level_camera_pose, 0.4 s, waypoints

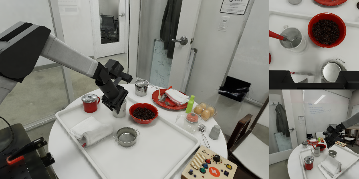R -73 448 581, 31 84 44, 81 1 -59, 33. Camera 590, 2 49 87, 100 -4 0
R482612395531584544581501441033

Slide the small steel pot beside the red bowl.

R500616371534589531566500425033
